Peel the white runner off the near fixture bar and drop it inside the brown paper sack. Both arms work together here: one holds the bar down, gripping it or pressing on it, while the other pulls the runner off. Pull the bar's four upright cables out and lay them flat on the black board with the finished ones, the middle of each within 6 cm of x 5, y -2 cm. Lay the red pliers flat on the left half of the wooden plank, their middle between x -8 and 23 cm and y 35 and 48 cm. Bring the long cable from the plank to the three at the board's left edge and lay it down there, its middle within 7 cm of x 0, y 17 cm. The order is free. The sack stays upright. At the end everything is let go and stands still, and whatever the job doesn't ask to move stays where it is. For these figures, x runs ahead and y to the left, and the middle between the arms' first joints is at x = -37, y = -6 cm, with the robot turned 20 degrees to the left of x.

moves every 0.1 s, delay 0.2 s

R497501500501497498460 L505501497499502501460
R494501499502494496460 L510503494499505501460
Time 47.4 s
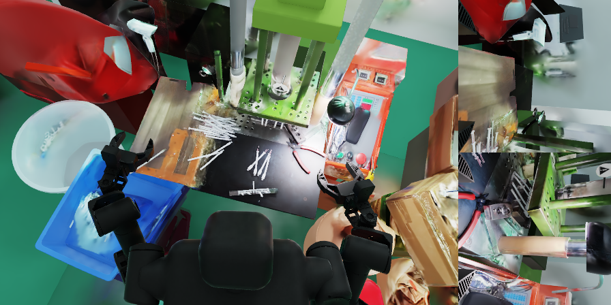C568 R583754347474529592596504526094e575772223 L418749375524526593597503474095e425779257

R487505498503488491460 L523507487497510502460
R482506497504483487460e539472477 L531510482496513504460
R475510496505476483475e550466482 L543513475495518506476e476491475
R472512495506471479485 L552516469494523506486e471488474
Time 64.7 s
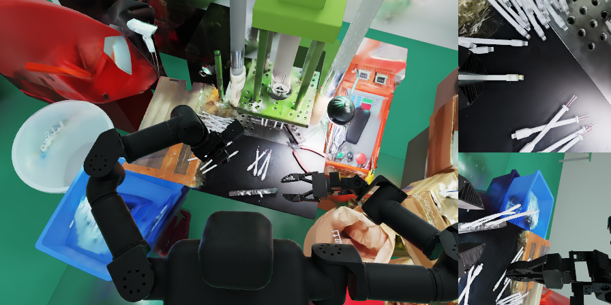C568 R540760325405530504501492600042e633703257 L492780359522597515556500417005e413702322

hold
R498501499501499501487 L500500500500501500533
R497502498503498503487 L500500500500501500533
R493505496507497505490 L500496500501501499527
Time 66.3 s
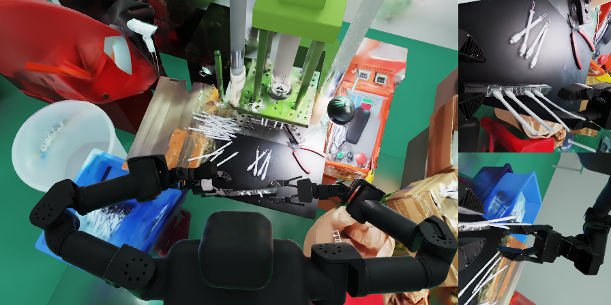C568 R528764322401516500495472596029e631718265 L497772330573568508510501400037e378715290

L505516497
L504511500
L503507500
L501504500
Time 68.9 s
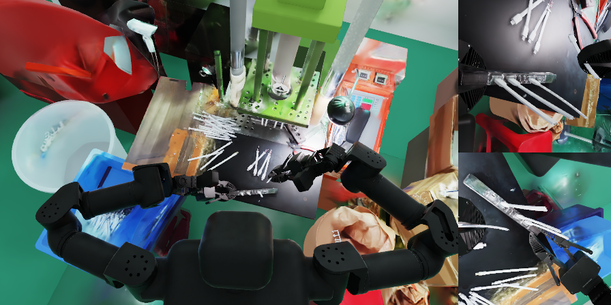C568 R532762336432574498446453570002e630714273 L501780326577564504505500400017e379720289

R502518522520488475499e480522530
R499519516516490481498
R500521511512492484498
R500521506507495489498
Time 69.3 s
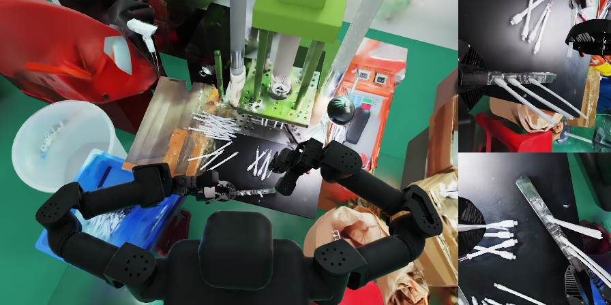C568 R535770348469594517417465542002e623723287 L501780326577564504505500400017e379720289

R499520501503497494498
R500515499502499497498
R500512497
R500506498
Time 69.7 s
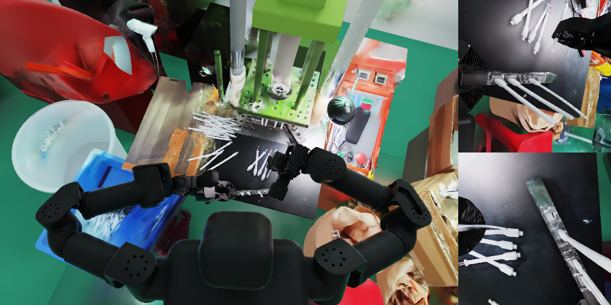C568 R535778351482595525410474534002e620726291 L501780326577564504505500400017e379720289

R501503499
R501502499
R501502499
R501502499
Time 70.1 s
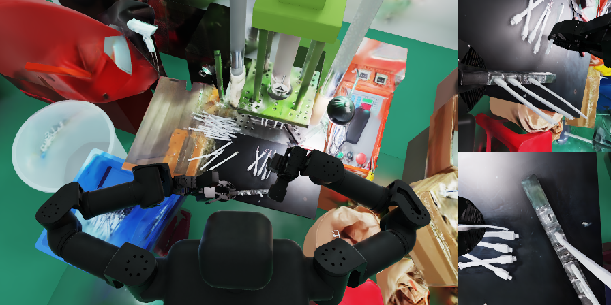C568 R535780350482595526409474533002e620727290 L501780326577564504505500400017e379720289

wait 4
R500499500500500500527
R500499500500500500527
R500492499498501502522
R499485498496502505508
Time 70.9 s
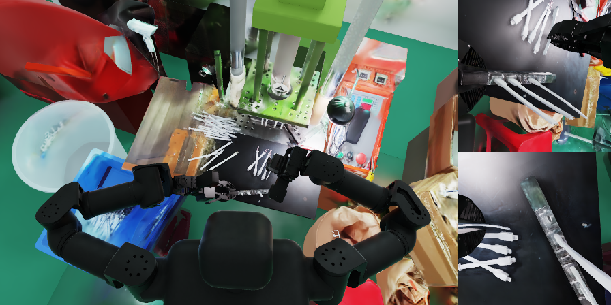C568 R535780350482595525409474534013e620727290 L501780326577564504505500400017e379720289

R500478496493504512500
R500476492489506518500
R503481486485510523500
R503486479482511526500
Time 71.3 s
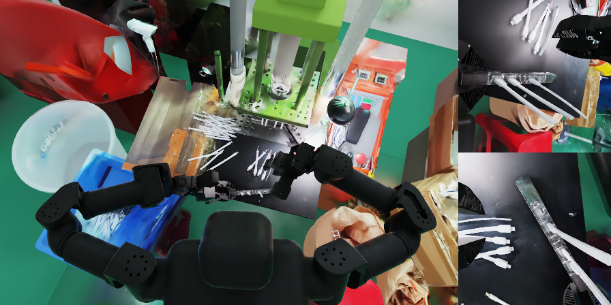C568 R534774347470594517415465540028e623724287 L501780326577564504505500400017e379720289

R505490476480511527500
R504491476479512528500
R505493475479512528500
R504495474479511528500
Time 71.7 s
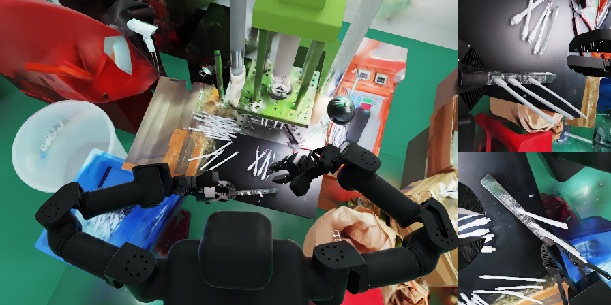C568 R533767338435576502441448562028e629717274 L501780326577564504505500400017e379720289

R502497474478511528500
R499497474479511527500
R492501477482508522500
R484503481485506518500
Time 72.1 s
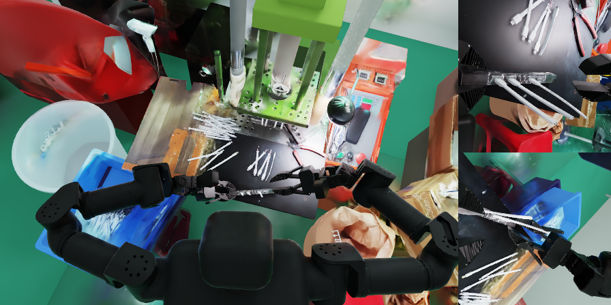C568 R533762327408540498477451584028e632714265 L501780326577564504505500400017e379720289

R479503488491504512500
R478505492495502506500
R483502496
R489501498
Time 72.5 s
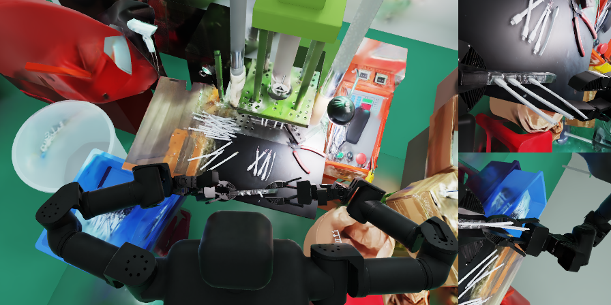C568 R526763321402518501494462592028e631718264 L501780326577564504505500400017e379720289

R495501500
hold
hold
hold
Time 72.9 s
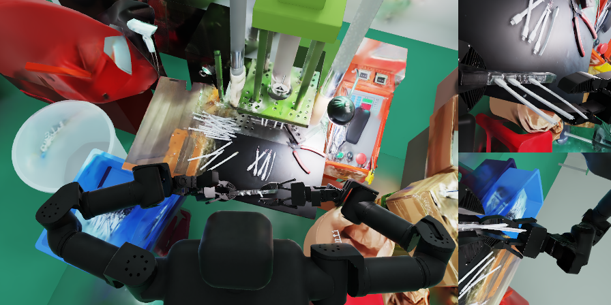C568 R522764321401516501495463593028e631720265 L501780326577564504505500400017e379720289

R500499500501500500472
R500500500501500500472
R500499500500500500481
hold
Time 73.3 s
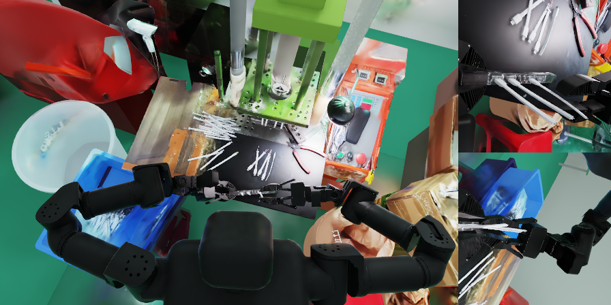C568 R522764321401516501495463593019e631721265 L501780326577564504505500400017e379720289

hold
R500499499
R500494498
R500489497
R501482500504498496498
